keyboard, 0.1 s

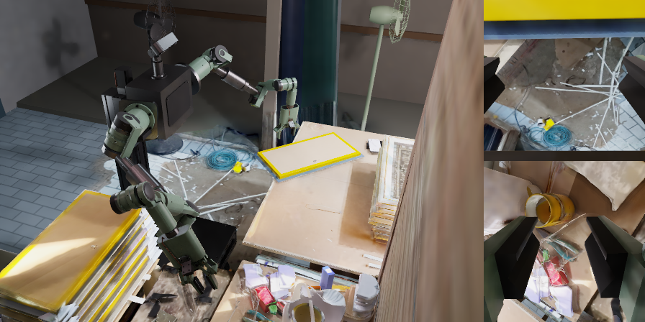R -98 968 790, 44 89 -16, -90 44 -3, 32. L 242 1211 2011, -5 99 9, -91 0 -42, 74. Camera 1272, 0 56 83, 100 0 0

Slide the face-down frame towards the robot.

R> z2 L> a1 s2 z2
